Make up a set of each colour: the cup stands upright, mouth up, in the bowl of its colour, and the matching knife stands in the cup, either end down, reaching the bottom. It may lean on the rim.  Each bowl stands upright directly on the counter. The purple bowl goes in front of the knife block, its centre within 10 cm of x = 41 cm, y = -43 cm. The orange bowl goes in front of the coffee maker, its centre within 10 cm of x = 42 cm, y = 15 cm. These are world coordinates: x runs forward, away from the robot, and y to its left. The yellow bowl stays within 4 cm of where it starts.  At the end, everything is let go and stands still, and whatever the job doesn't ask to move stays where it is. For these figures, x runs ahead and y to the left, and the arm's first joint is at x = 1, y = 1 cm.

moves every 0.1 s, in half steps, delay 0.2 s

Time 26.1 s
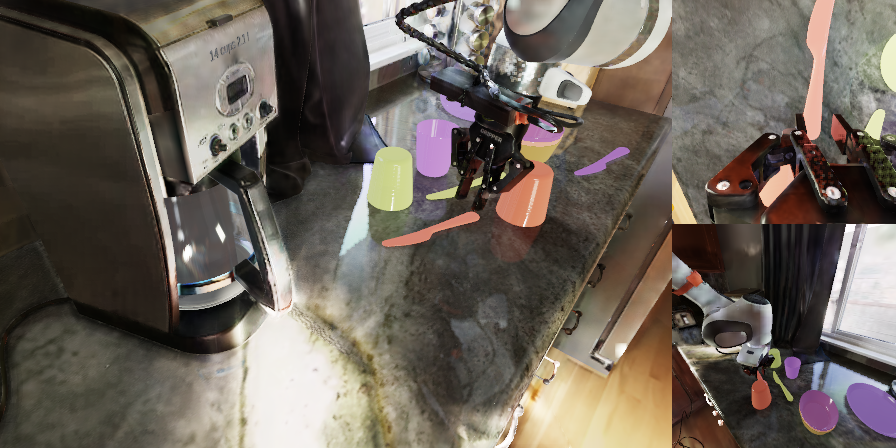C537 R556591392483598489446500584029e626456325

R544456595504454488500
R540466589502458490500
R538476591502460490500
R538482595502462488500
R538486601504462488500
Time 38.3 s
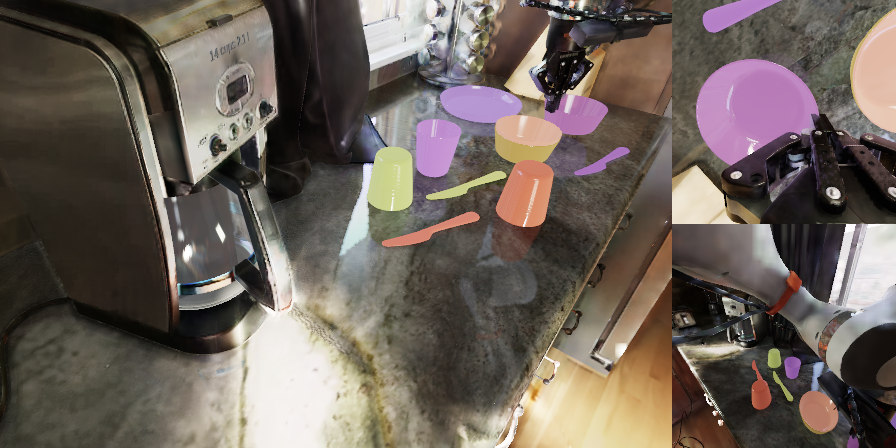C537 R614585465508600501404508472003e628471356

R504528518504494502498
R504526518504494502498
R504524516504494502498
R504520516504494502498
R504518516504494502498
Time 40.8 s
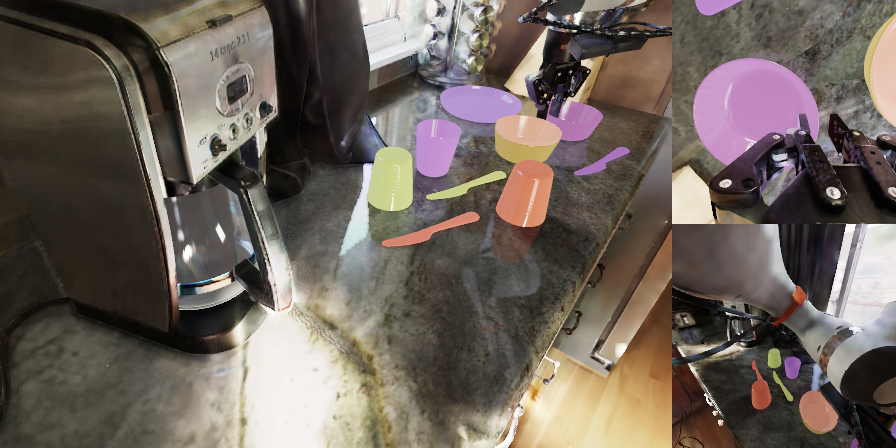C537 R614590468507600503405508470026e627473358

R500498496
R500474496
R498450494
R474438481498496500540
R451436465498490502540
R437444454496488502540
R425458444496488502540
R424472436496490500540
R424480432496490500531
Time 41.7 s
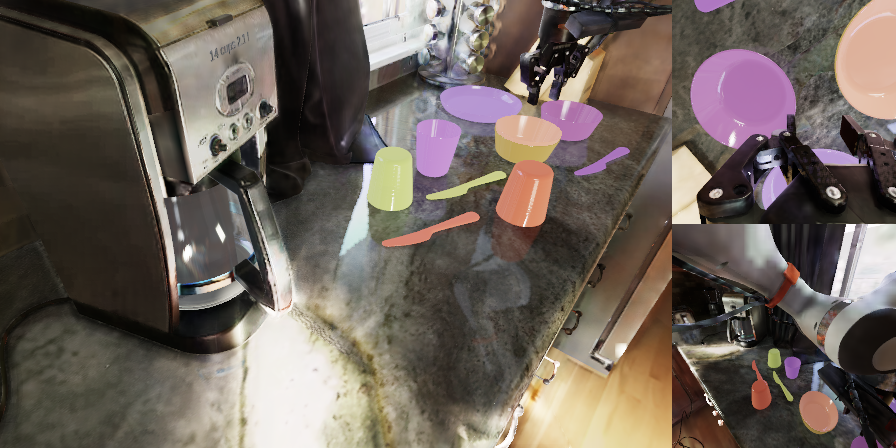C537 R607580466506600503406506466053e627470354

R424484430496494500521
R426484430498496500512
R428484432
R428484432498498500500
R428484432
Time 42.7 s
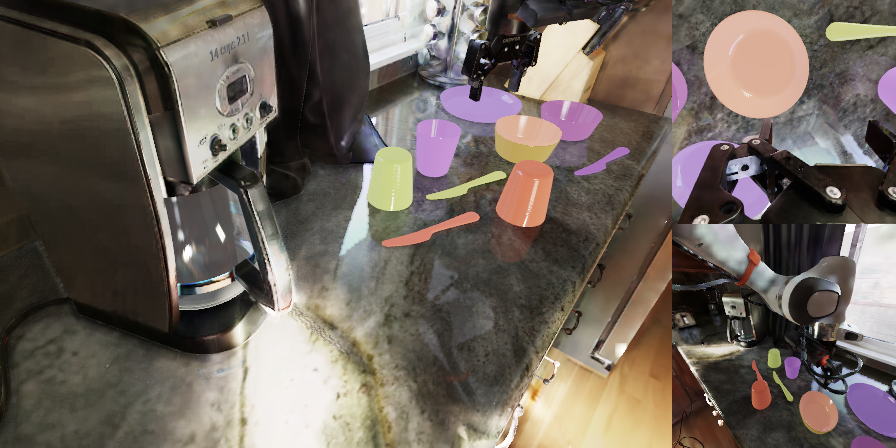C537 R575574447502600501411502454088e622465345

R432488438498498498500
R439490441
R457492453500500498500
R465494459500498498500
R473494465
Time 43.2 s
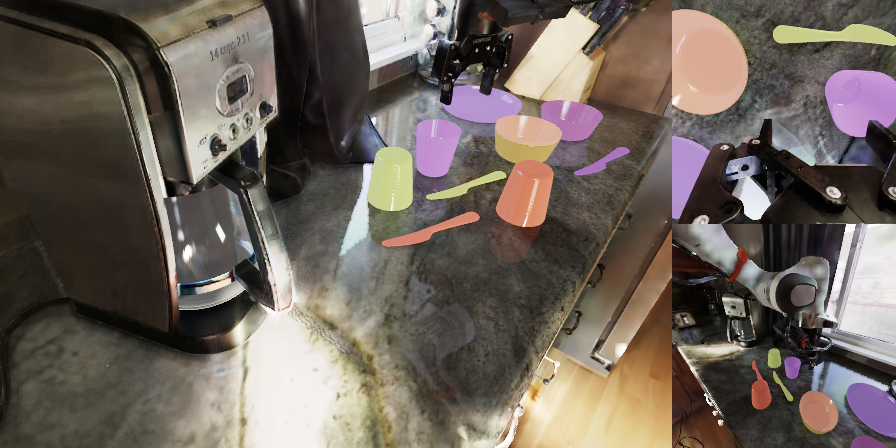C537 R561572439501600501413501451088e620464342

R477496467498498498500
R479496468
R483496470498500498500
R485494474
R487494476500500498500
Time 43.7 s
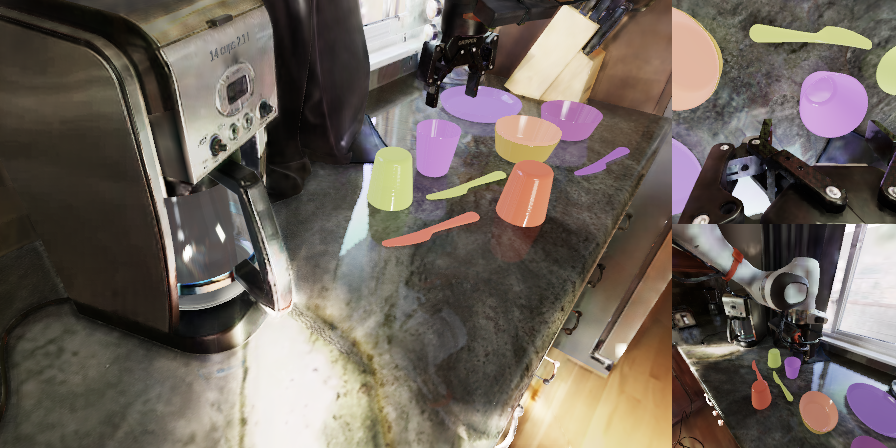C537 R553571434500600500415500447088e619464341

R487494476
R487494476
R489496478498502498500
R494496482
R500496486
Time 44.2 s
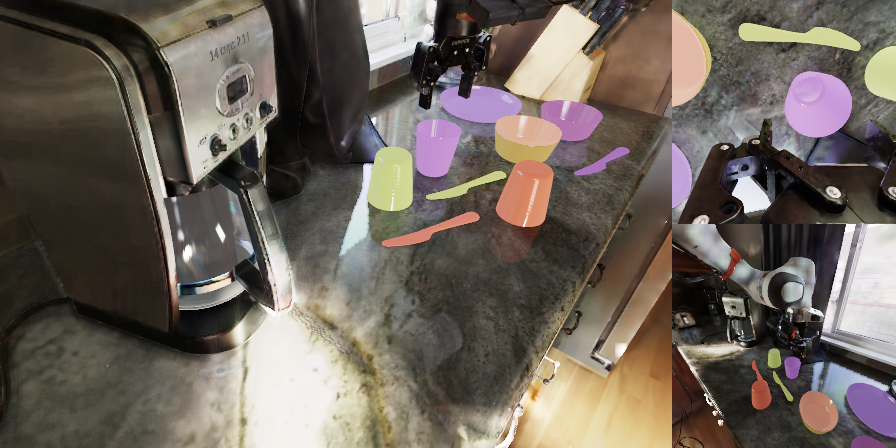C537 R550571431499600500417500445088e618464340

R502496488
R502496490
R502496490
R500496490
R500498494
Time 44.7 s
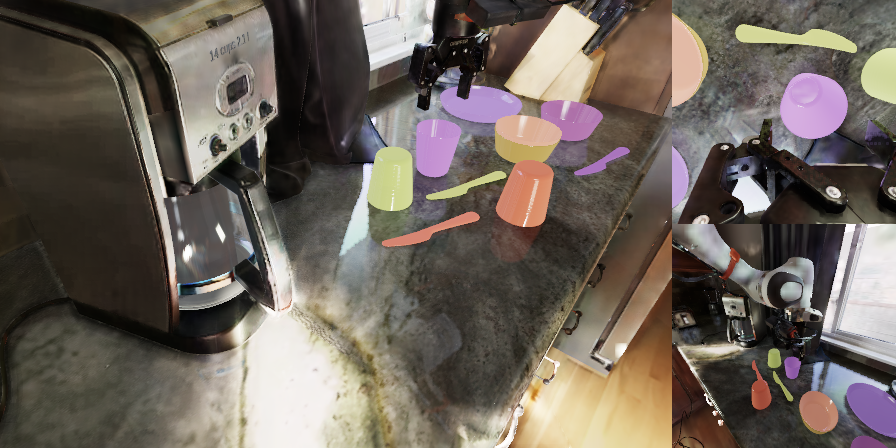C537 R549571430500600500417500445088e618463340

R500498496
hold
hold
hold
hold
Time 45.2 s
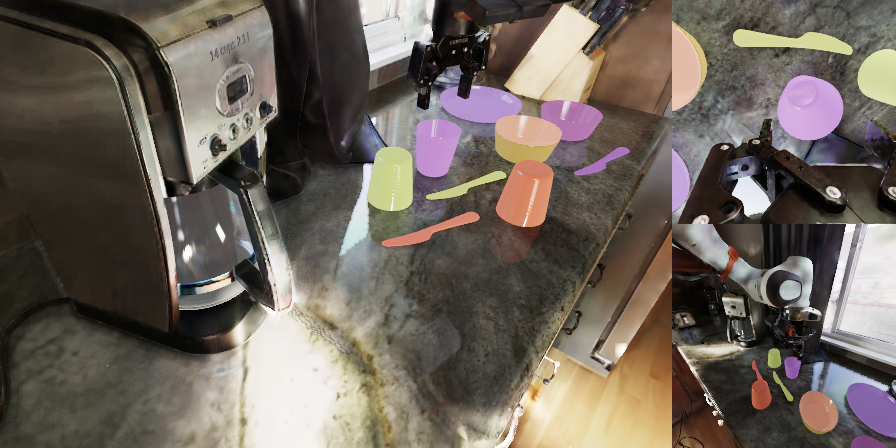C537 R549570429500600499416500446088e618463340

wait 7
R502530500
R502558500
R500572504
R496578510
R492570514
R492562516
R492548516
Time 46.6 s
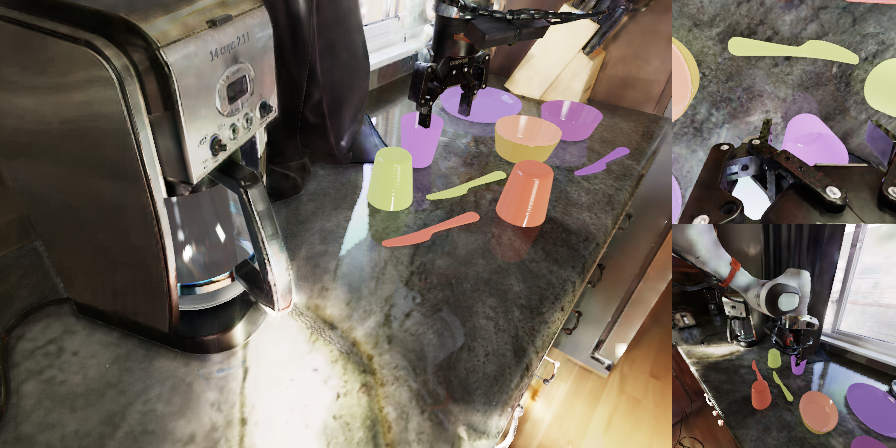C537 R550578427501600498416499446088e617464341

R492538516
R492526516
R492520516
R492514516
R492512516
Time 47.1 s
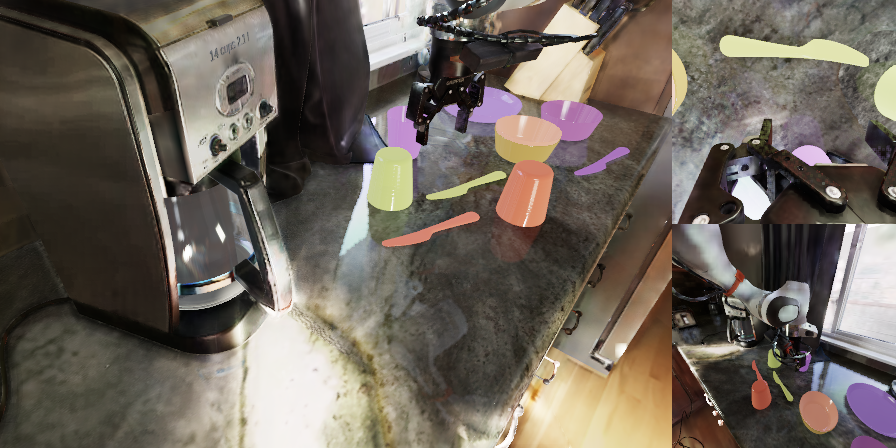C537 R550585427501600497416499446088e616466344

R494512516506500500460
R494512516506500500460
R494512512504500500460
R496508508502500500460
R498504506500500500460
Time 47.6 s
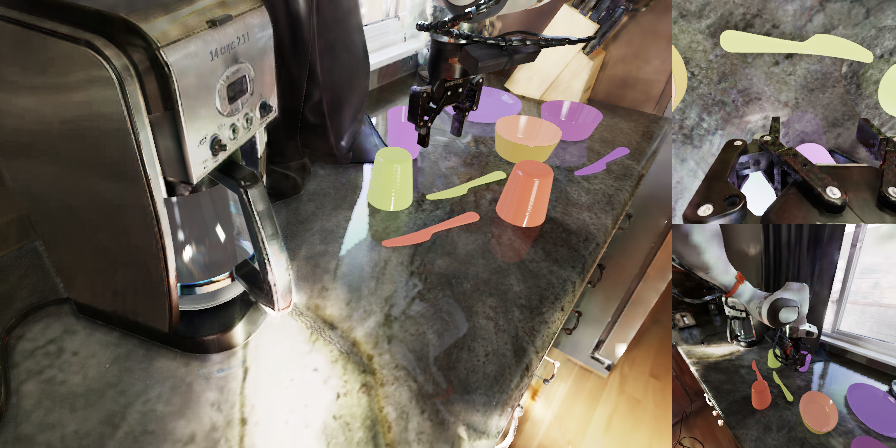C537 R550586428501600499416500446070e615466344

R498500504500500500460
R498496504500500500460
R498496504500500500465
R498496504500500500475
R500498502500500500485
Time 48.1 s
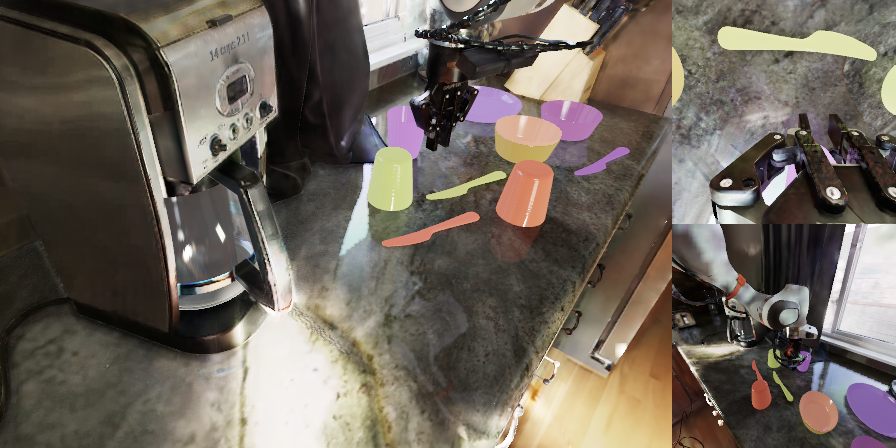C537 R550587429501600500416500446020e615467345

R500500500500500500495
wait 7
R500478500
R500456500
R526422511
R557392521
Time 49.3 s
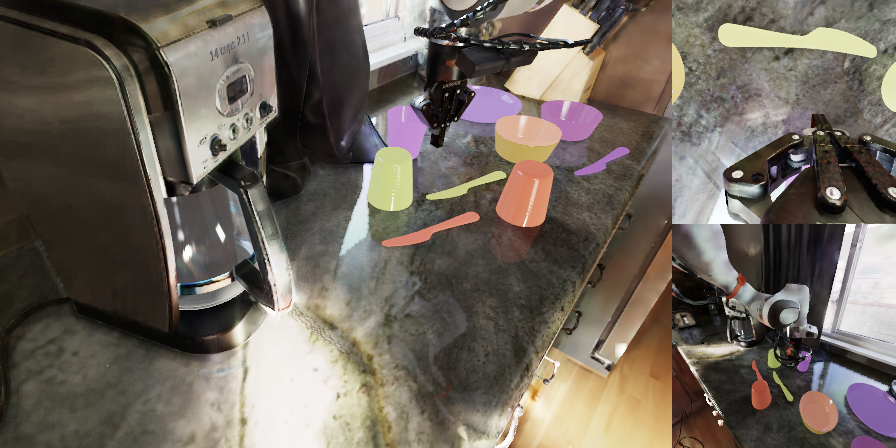C537 R549586430500600500416500446000e615467344

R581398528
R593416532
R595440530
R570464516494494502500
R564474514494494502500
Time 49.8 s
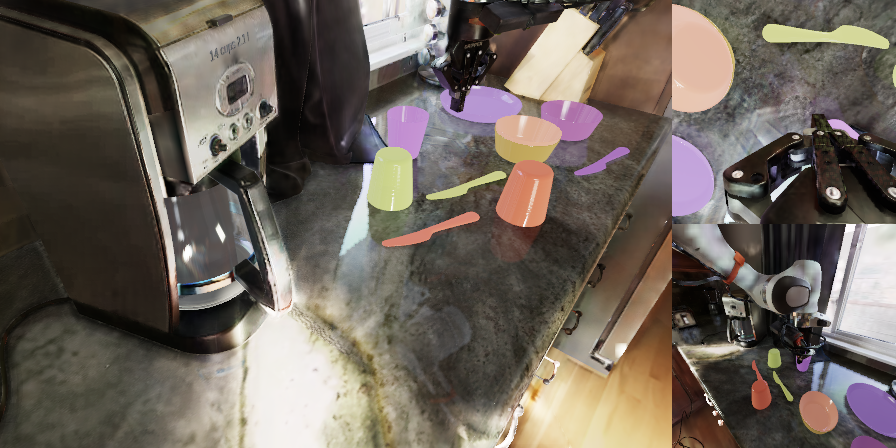C537 R559572437502600502415502448000e619464341

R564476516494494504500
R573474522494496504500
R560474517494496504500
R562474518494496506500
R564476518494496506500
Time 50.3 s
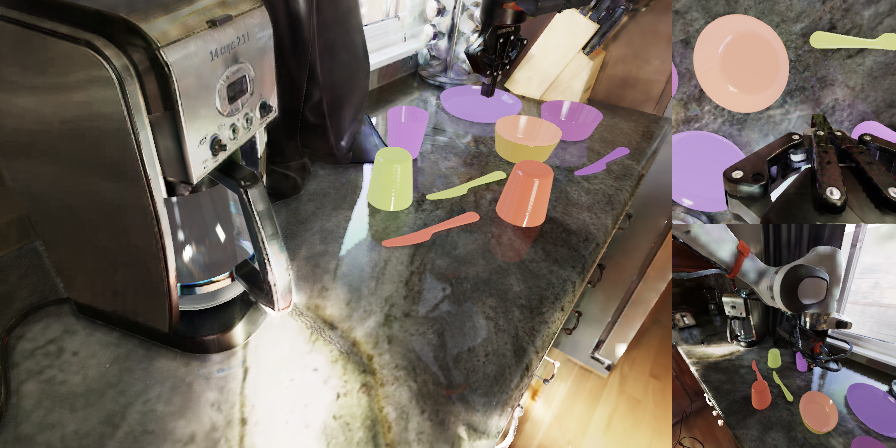C537 R573569444503600502415504448000e623463342

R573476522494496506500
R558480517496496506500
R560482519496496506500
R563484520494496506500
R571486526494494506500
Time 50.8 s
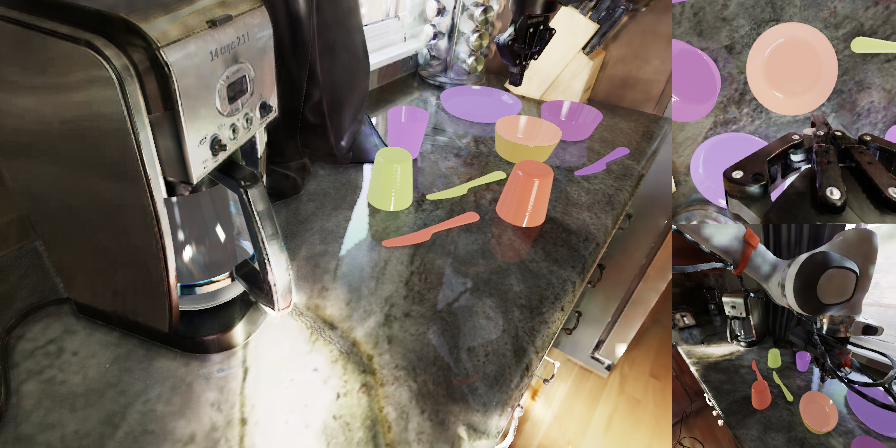C537 R587566451504600502415504448000e626463343

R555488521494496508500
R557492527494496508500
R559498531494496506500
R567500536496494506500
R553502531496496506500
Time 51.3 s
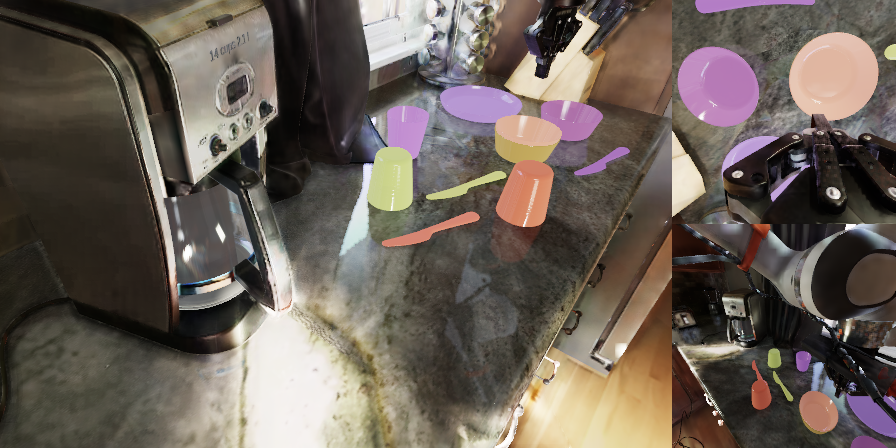C537 R601564456504600502415504448000e629463344

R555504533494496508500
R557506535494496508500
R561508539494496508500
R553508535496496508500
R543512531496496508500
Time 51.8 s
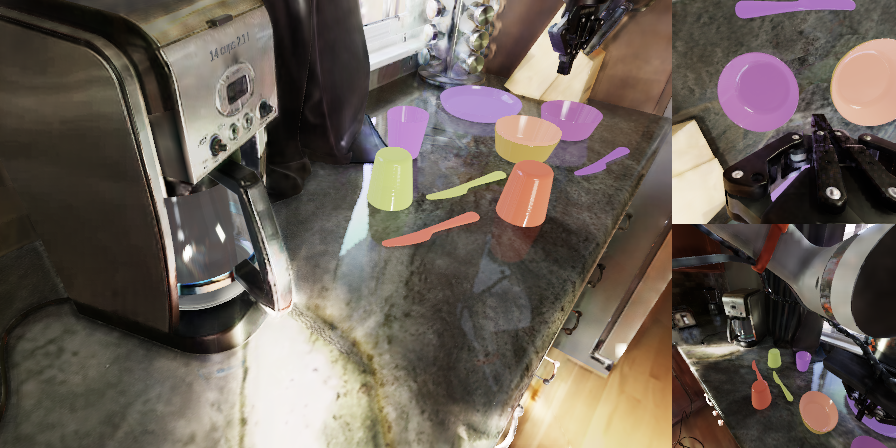C537 R614565463504600501415504448000e631465348

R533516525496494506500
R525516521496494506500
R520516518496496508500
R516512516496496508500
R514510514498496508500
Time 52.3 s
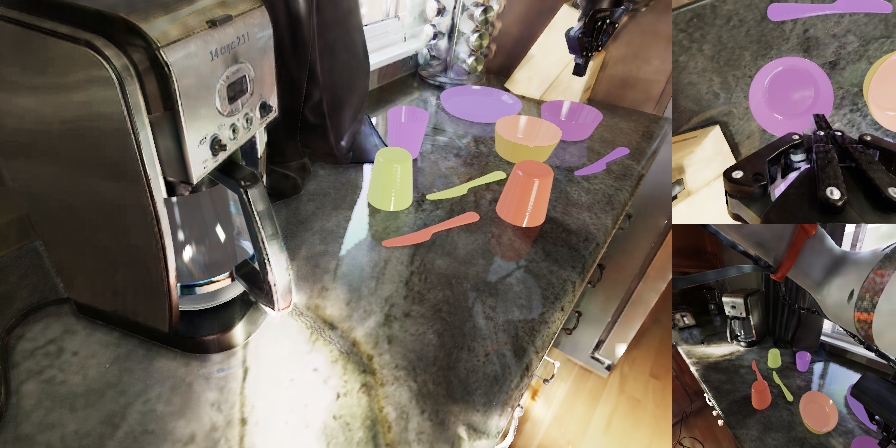C537 R624568468504600501415504447000e632467353

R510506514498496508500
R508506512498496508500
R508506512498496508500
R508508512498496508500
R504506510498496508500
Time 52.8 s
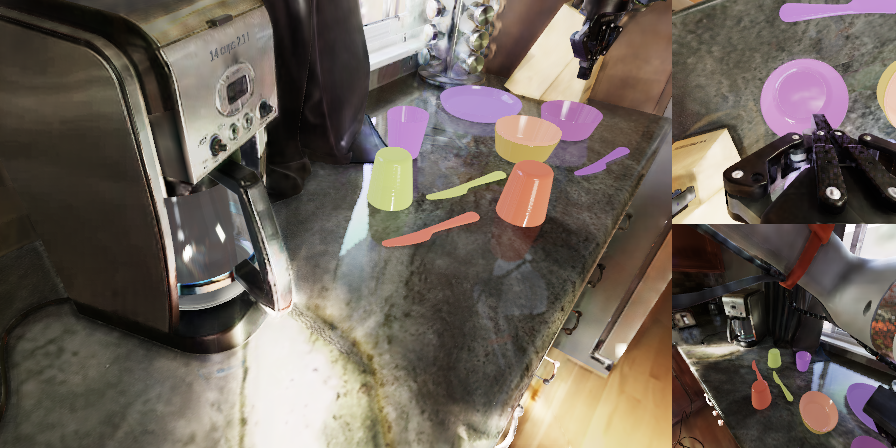C537 R627570470504600500415504447000e633469355

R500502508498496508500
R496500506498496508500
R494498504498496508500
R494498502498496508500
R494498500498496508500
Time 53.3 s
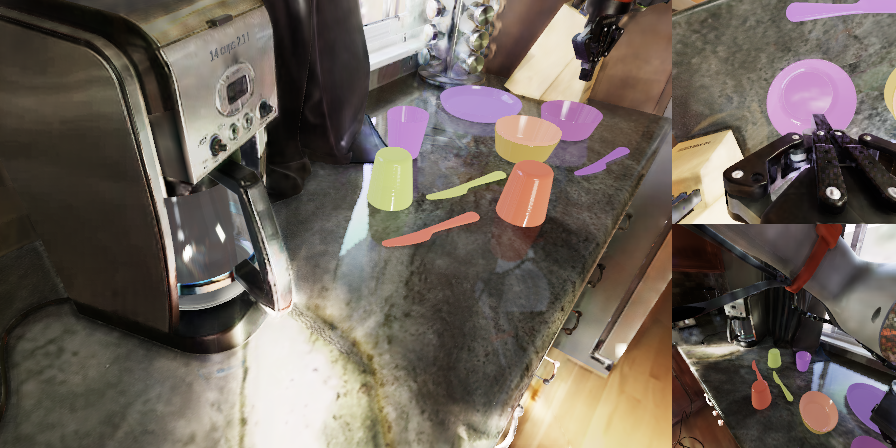C537 R629571471504600500415504447000e633470356

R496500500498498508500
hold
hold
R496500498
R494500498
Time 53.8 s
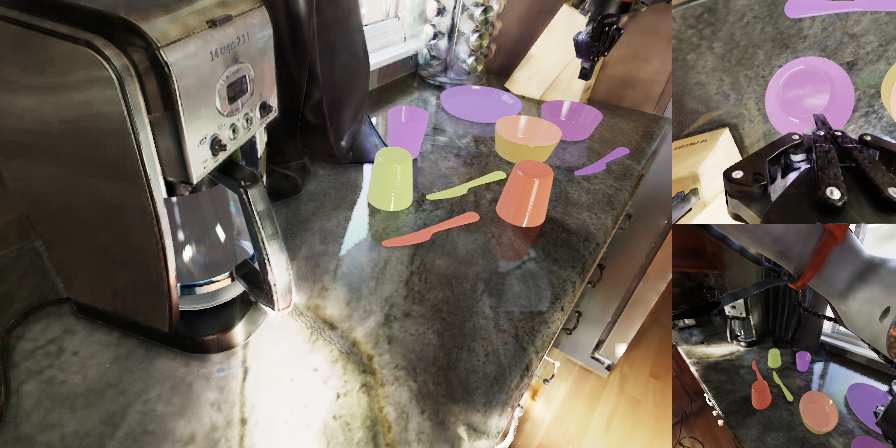C537 R629571472501600500416501446000e634470356

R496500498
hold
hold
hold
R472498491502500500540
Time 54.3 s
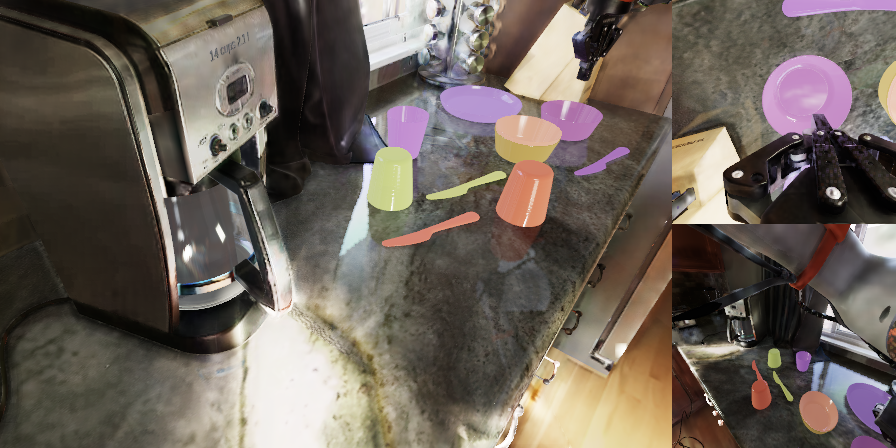C537 R628571472500600499416500446000e634470357

R444498481506500502540
R417498472508500504540
R431498472508502502540
R431496464508504502540
R429492462508506502540
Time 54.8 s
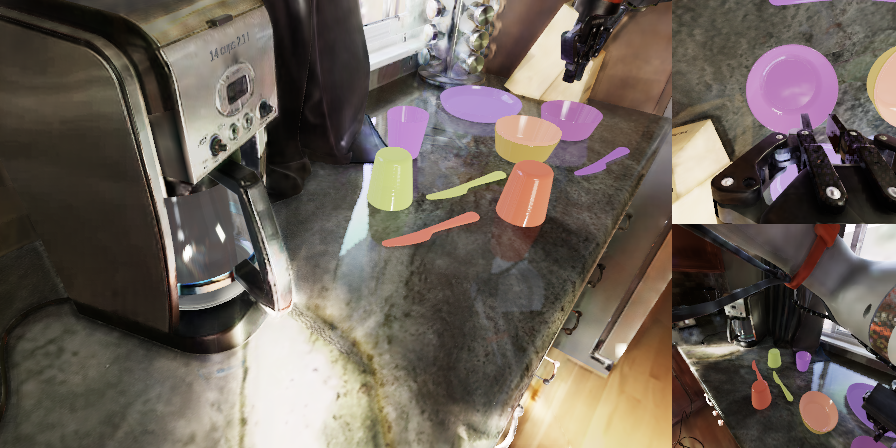C537 R621571471499600500417499444027e633470356

R421492458508506502540
R437492462508504502538
R435494460508504502529
R433494460508504500519
R423494458508504500510
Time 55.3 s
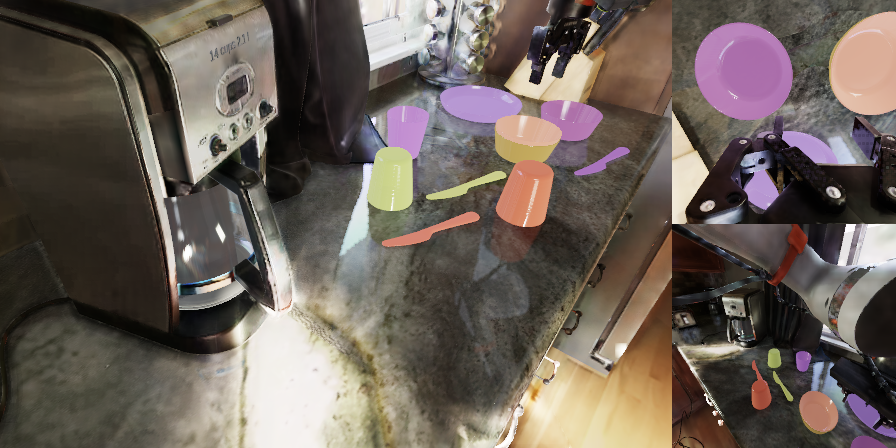C537 R606571466497600502417498444074e630468353

R439494463508504500500
R437494462508504500500
R437494462508504500500
R427494460508504500500
R443494465508504498500
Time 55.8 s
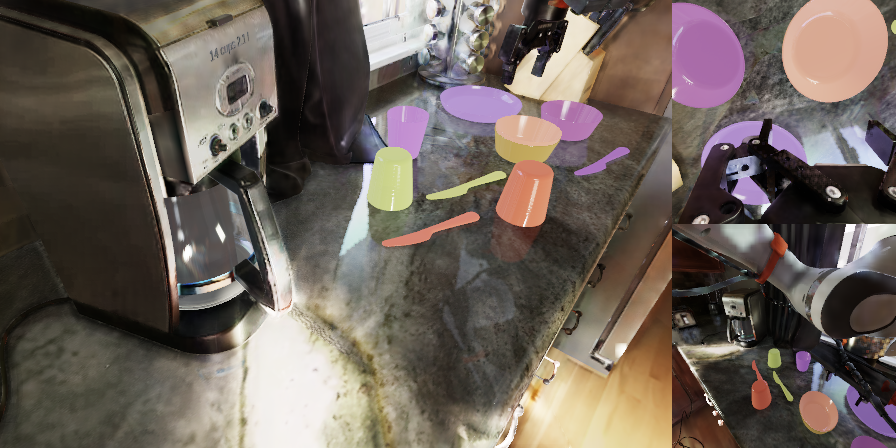C537 R592571462495600503417498444088e627467350

R441494463508504498500
R439494463508504498500
R431494462510504498500
R447494467510504496500
R445496467510504496500
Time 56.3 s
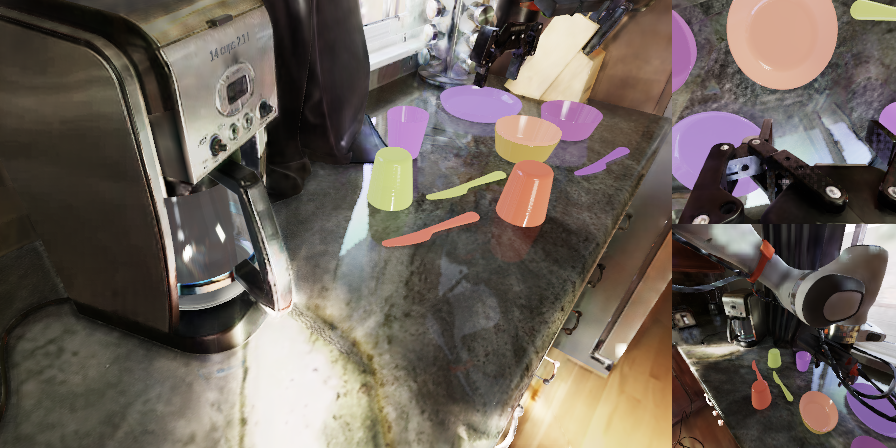C537 R577571457493600504417496445088e624466348

R441496465510504496500
R431496464510504498500
R447496469510502498500
R445496471510502498500
R441498471510502498500
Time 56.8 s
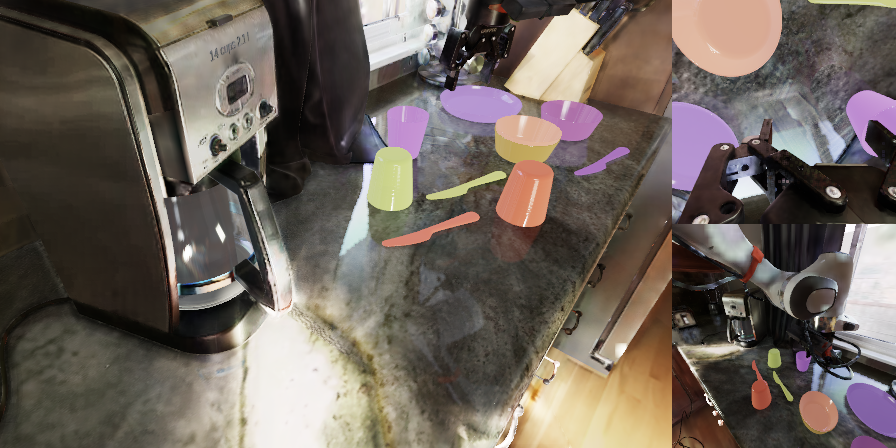C537 R563570451492600506417497445088e621466347

R435498472510504498500
R445500475510504496500
R450500481510502498500
R458500487512502498500
R462502491512502498500
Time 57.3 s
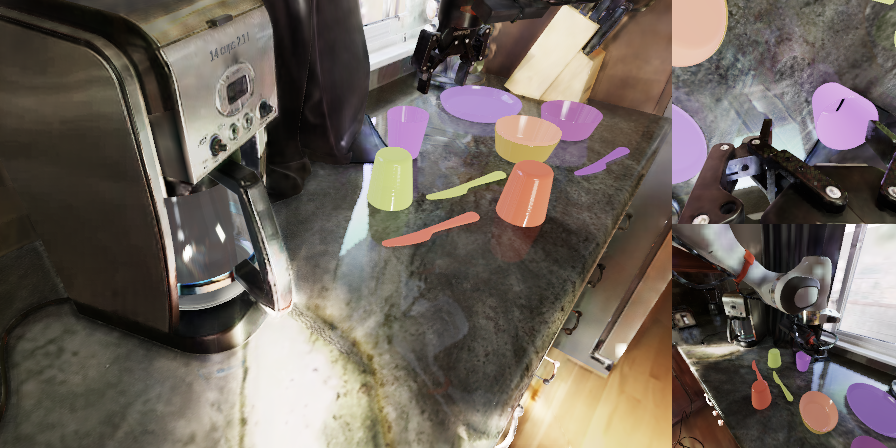C537 R550570445491599507417497445088e618466345

R468504493510504498500
R472504495510502498500
R478504499510502498500
R480504500510502498500
R482504500510502498500
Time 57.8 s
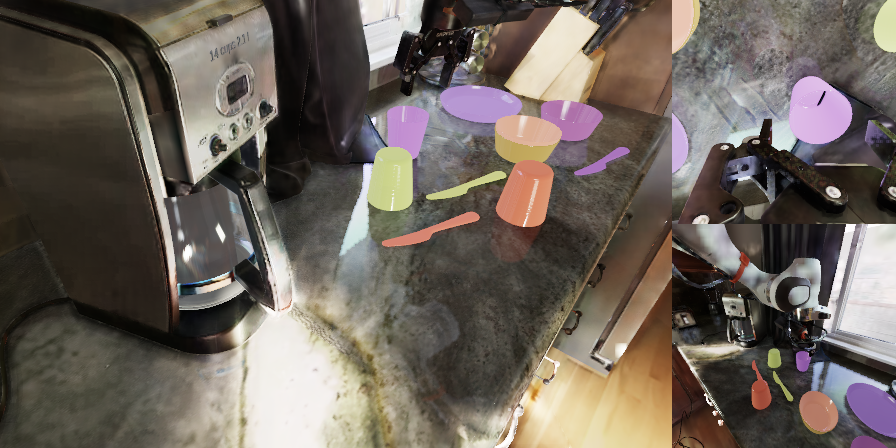C537 R543569443490599509417497445088e616466344

R482504500508502498500
R480504500508502498500
R484504502508502498500
R490504504508502498500
R494504506508502498500
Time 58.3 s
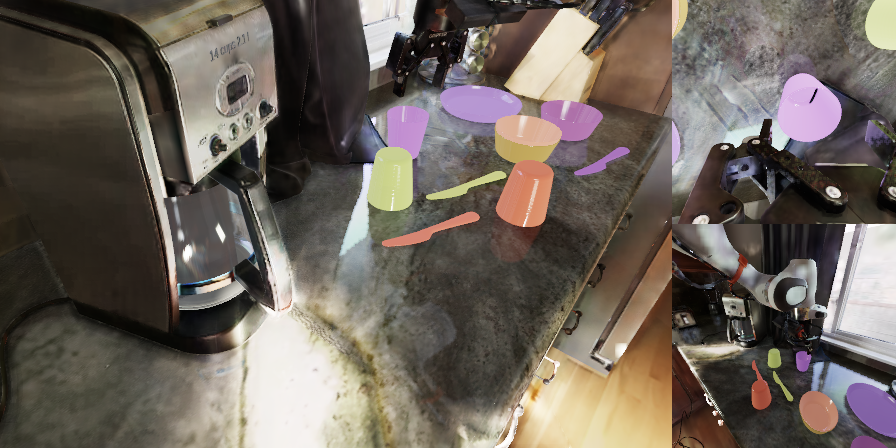C537 R540569441490599510417497445088e615466344

R496504508508502498500
R496504508508502498500
R498504506508502498500
R498504504506502498500
hold
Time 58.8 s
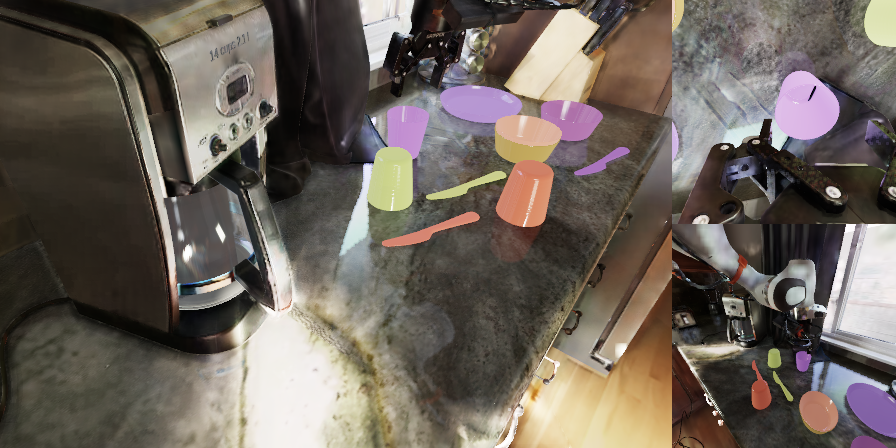C537 R539569442490599512416498445088e615466344

R504502498
R506502498
R506500498
R506498498
R504498498
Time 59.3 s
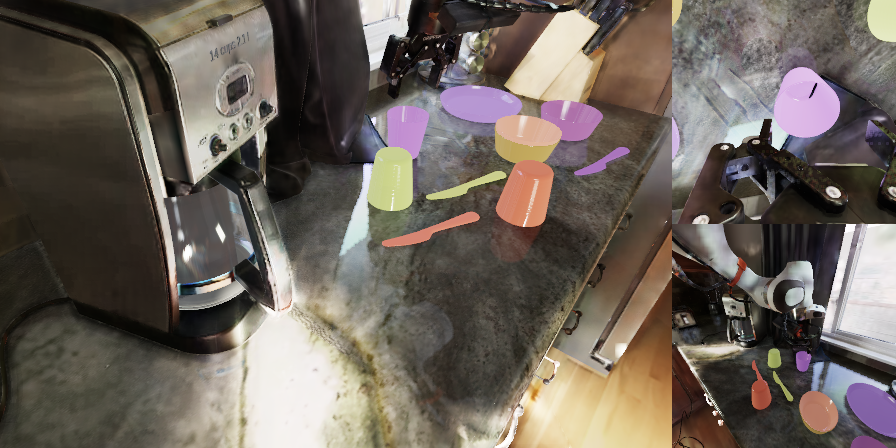C537 R538570442490599514416500446088e614467344

R502496498
R502496496
R502496496
R502496496
R502496498
R502496498
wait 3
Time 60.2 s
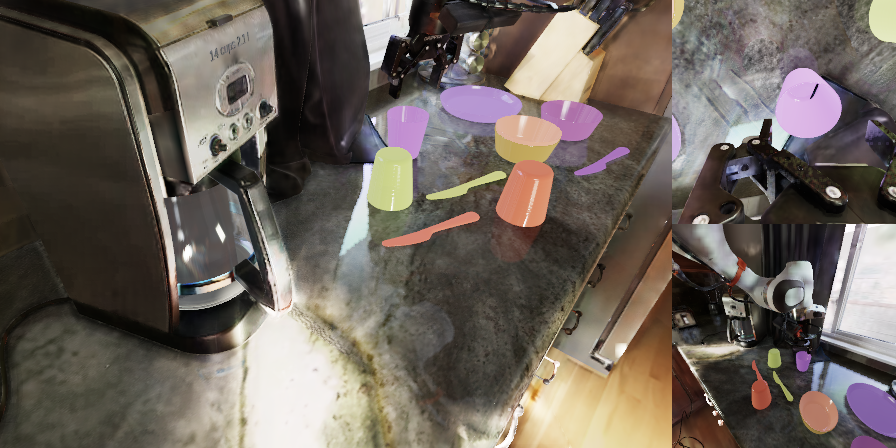C537 R538570442491599514416500446088e614467344

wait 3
R500530504
R500558508
R498572512
R492578516
R488572518
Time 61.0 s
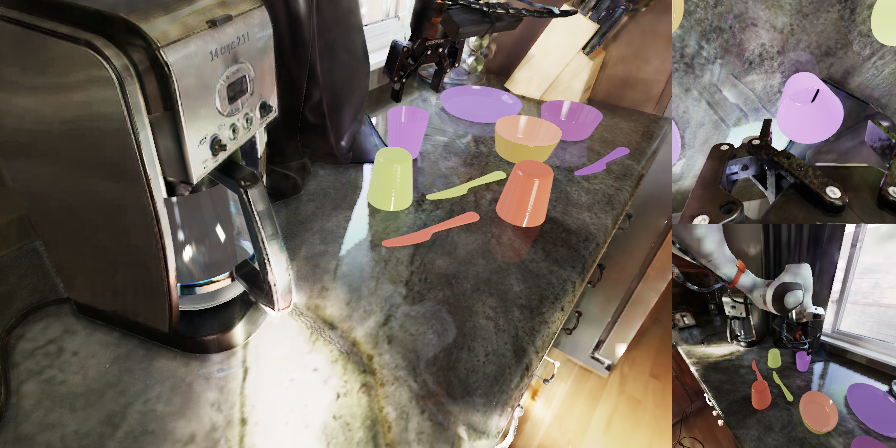C537 R539573442491599514416500446088e614467344

R486562518
R486548518
R488536518
R490526516
R490518516
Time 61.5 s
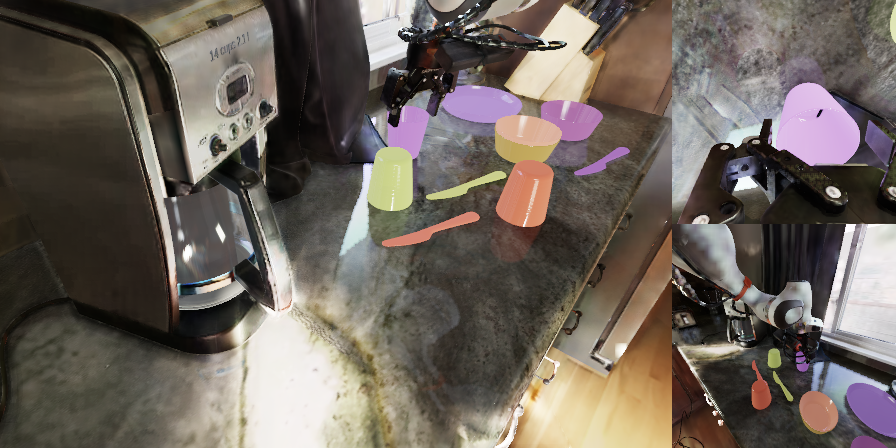C537 R539584442491599513416499446088e612470348

R490514516
R490510514
R490510514502500500460
R490510514502500500460
R490510514502500500460
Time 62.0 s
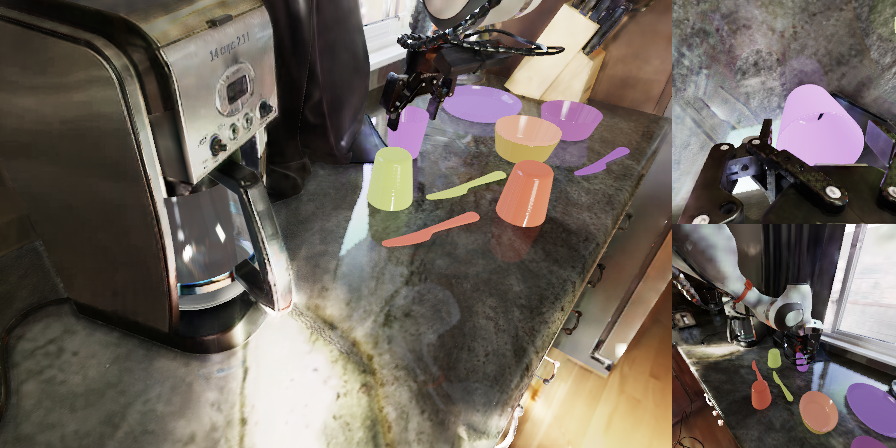C537 R539585442491599514416499446087e611471348

R490510512500500500460
R492510512500500500460
R494510508500500500460
R498510504
R500510502
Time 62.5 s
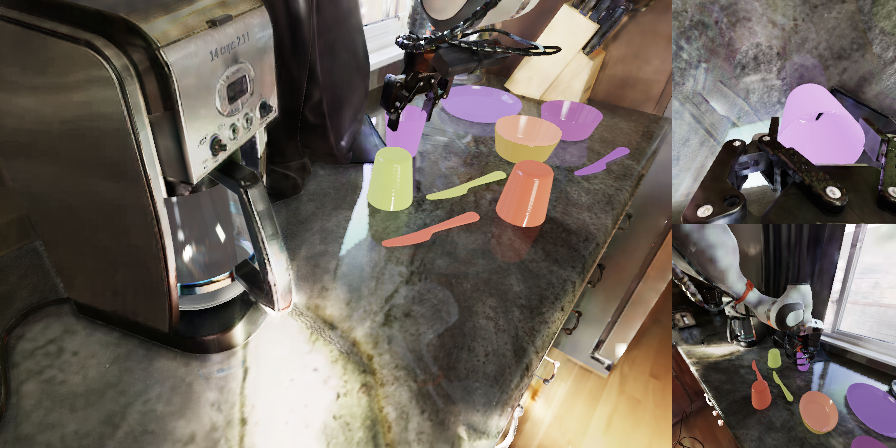C537 R538585444490598515416500446076e611471349

R500510500
R500510500
R500488500
R502466500
R538444509
R574424518
R601424520
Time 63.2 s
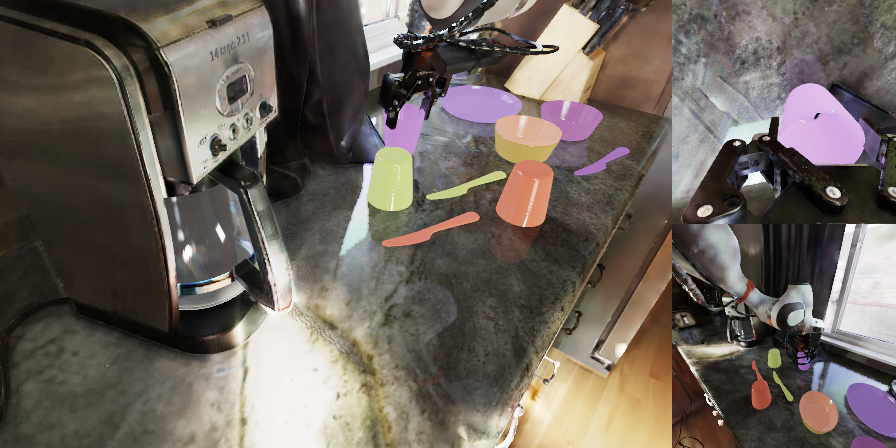C537 R538584445490598515416500446076e611471349

R610426515
R608438505494498500490
R602448494494496500490
R598456490492496502490
R596458488492496504490
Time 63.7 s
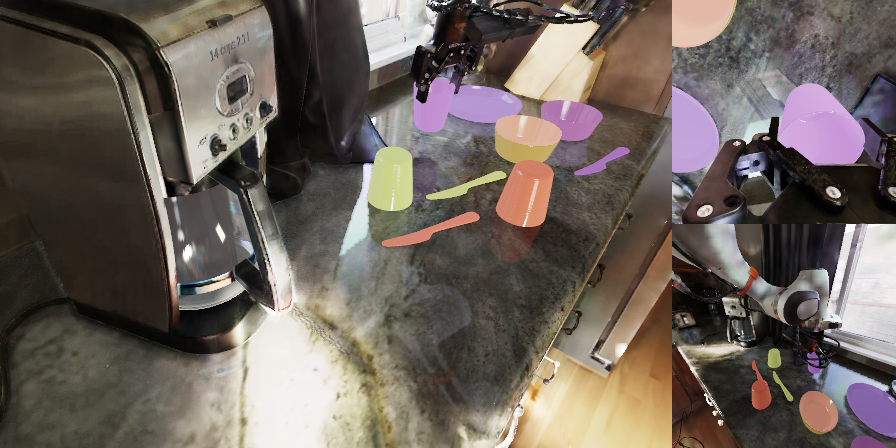C537 R552575454492598517415502447076e616468348

R596458490494496504490
R596458490494496504490
R596460490494496504490
R594462490494496504490
R594464490494496506490
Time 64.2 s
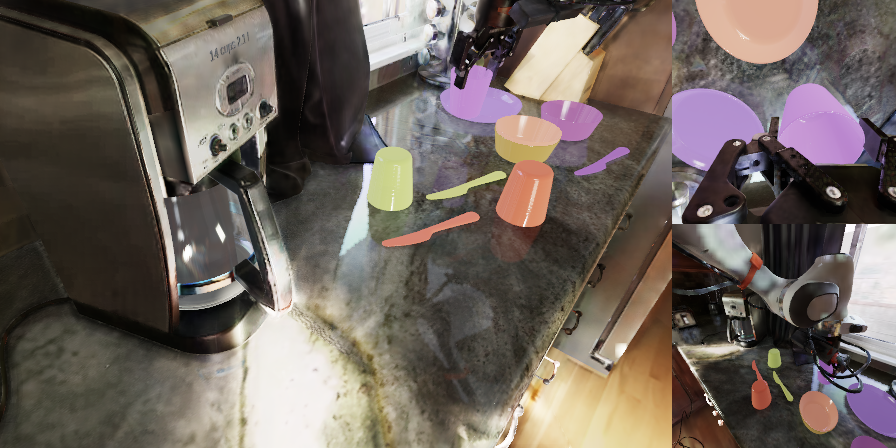C537 R572570459493598517415503448076e623465346

R592464490494496506490
R564470482494496506490
R562472482494494506490
R564472484494494506490
R576472490494494506490
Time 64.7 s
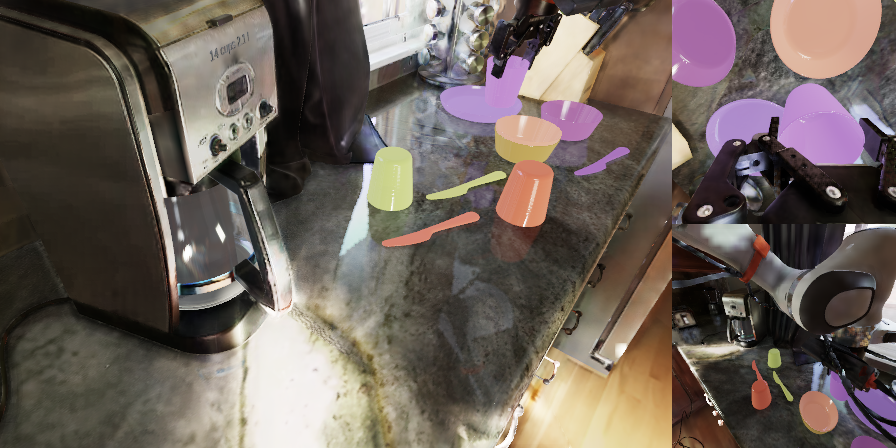C537 R589567464494598517415503448076e627464345

R588472494496496506490
R590472498496496506490
R588474498496496508490
R584478500494496508490
R582482502494496508490
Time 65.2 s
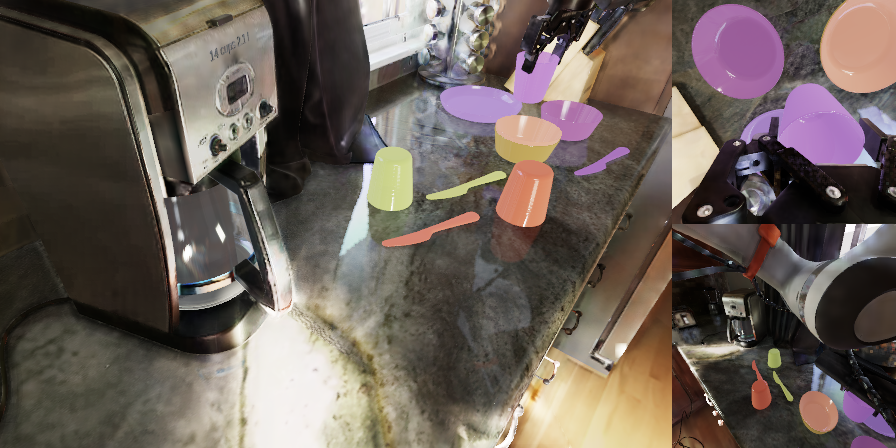C537 R605566468495599516415504448076e631463346

R572486504496496508490
R550488503496494508490
R534500501496494508490
R522510501496494508490
R518514502496496508490
